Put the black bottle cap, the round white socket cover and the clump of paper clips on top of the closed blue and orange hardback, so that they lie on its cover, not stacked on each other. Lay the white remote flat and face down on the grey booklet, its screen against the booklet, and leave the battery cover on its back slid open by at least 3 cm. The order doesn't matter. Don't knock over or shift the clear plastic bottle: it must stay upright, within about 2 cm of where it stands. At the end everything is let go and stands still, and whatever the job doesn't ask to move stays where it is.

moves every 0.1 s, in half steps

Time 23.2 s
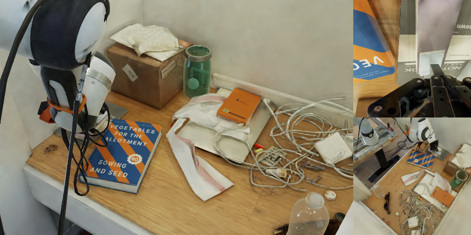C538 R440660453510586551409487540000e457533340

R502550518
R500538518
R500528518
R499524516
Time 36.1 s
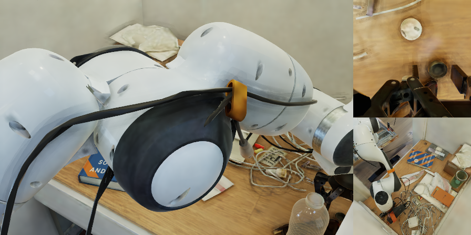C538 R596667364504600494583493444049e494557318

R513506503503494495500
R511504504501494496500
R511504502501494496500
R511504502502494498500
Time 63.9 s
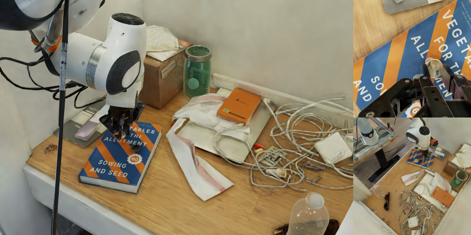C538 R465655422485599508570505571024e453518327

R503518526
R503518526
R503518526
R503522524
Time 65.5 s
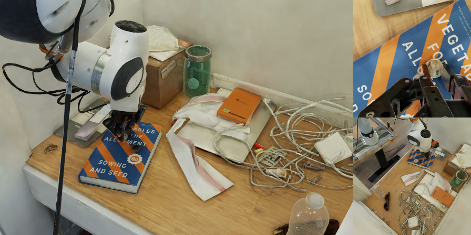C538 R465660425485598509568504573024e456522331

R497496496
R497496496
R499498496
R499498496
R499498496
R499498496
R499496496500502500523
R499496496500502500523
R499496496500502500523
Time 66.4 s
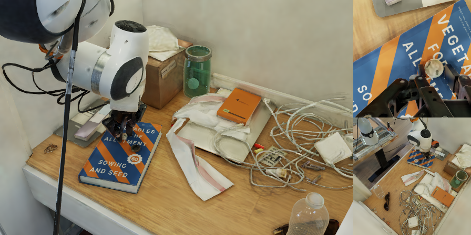C538 R465660426485598509568504573038e456522331

R499496496500502500513
R499474496
R499452496
R495428495
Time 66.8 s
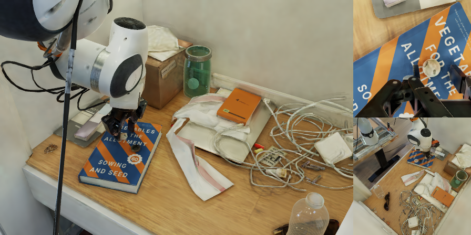C538 R465657426485598510568502573047e455520329

R490412490
R461432481500496508500
R436456474501492514500
R416482468504484522500
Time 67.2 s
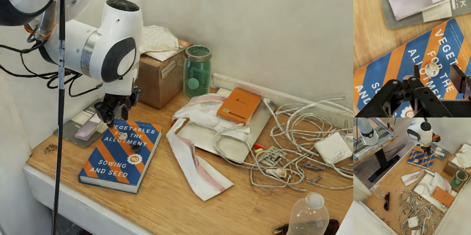C538 R460648426482598512566503575047e452515325

R410498467509480525500
R412504471513478526506
R417504474515478525506
R418502478517478525506
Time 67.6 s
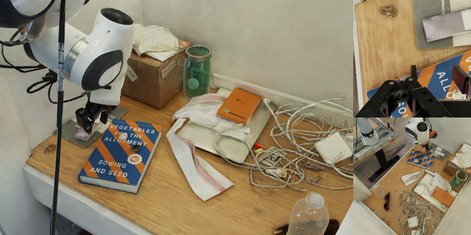C538 R445648422469594514556507582053e454514322

R417500482520480527500
R416502487522480526500
R419506492521482524500
R442508498518488519500
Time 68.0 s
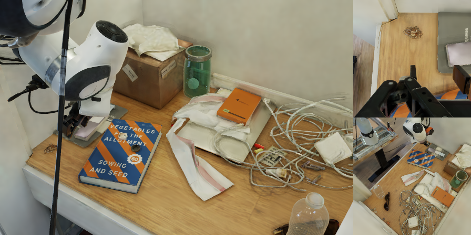C538 R434648419458589518547505588054e457514319

R450512504516490517500
R455514509513492516500
R457514511513494514500
R460512514511494514500
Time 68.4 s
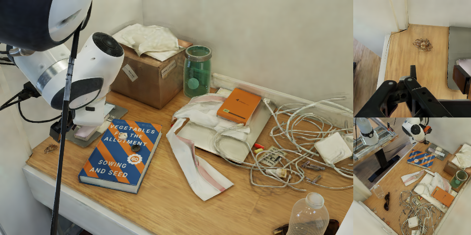C538 R426650417451585520541502591054e461516320

R472508514508498511500
R481508516506500509500
R485508517506500507500
R485510517506500507500
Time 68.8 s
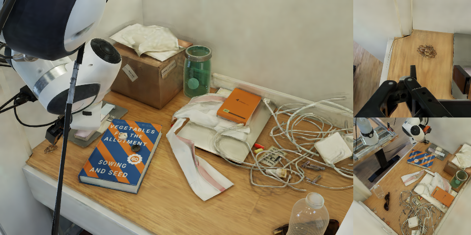C538 R423652417449583521539501592054e463518321

R483512518506502507500
R483514518506502507500
R483514518504502507500
R487510517503502505500
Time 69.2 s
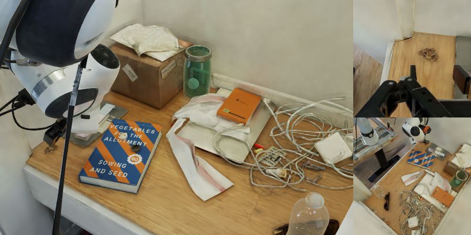C538 R421654417448582521539501592054e464520322

R491506518503502505500
R494502520
R496500519
R496498519
R496498519
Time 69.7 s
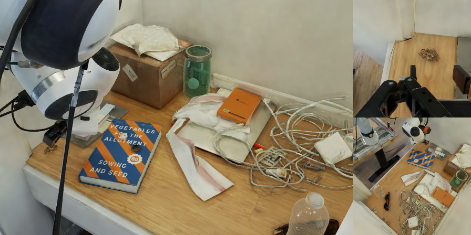C538 R420654418447582522539501592054e465521322

R497498517
R497500515
R498502511
R499502506
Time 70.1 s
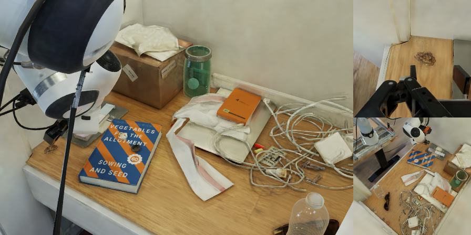C538 R420654419446581523540501592054e466522323

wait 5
R504500497
R504500497
R504500497
hold
hold
hold
hold
R490512500
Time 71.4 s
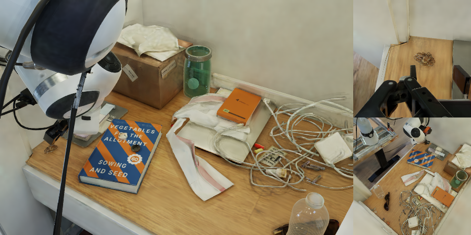C538 R420655420446581523540501592054e466522324

R480526500
R470538502
R466542505
R469542506
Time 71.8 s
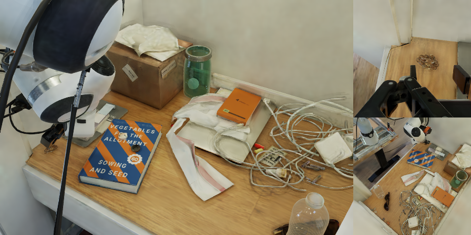C538 R417658420447582523539500592054e465523326

R477536507
R482530510
R486526511
R486522513
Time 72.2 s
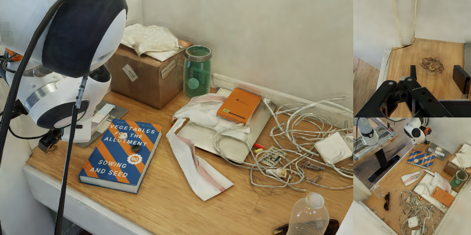C538 R415662420447582523539500592054e465526329

R486522513
R484524511
R484522511
R487518509
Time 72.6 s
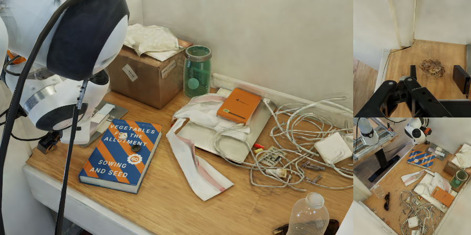C538 R413664421447582523540500592054e465528331

R491514508
R493510507
R495510505
R495508505
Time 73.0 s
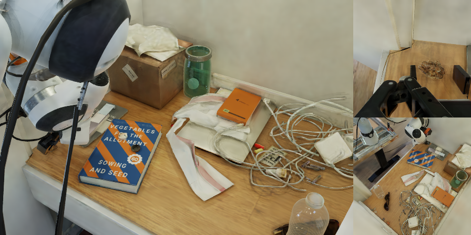C538 R413664421447581523540500592054e465529331

R495508503
R496506503
R496504503
hold
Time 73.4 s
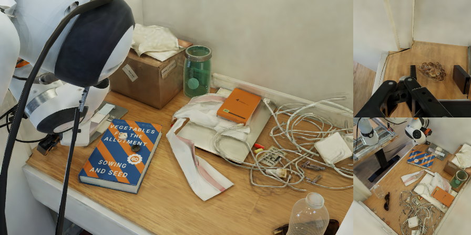C538 R412666422446581523539500592054e466531332

hold
R502496500
R502496498
R502496498
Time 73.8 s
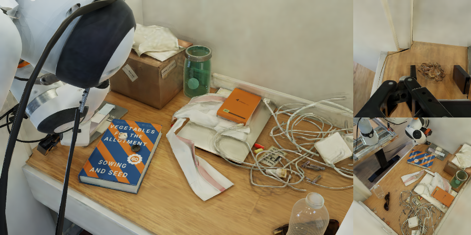C538 R412666422446581523539500592054e466531332

R502496498
R502496498
R502496498
R502496498
